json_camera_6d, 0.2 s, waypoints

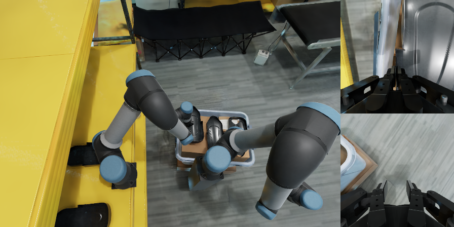R 642 444 962, 22 31 93, 65 66 -38, 34. L 107 105 1273, 3 50 87, 100 -5 0, 3. Camera 1044, -2 -48 -88
{"right": {"position": [0.642, 0.444, 0.962], "rotation": [0.731, -0.680, 0.054, 0.646, 0.664, -0.376], "gripper": 0.034}, "left": {"position": [0.107, 0.105, 1.273], "rotation": [-0.049, -0.865, 0.500, 0.998, -0.055, 0.002], "gripper": 0.003}}

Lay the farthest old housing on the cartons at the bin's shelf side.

{"right": {"position": [0.642, 0.444, 0.962], "rotation": [0.731, -0.680, 0.054, 0.646, 0.664, -0.376], "gripper": 0.034}, "left": {"position": [0.099, 0.152, 1.258], "rotation": [0.051, -0.863, 0.502, 0.998, 0.030, -0.049], "gripper": 0.000}}
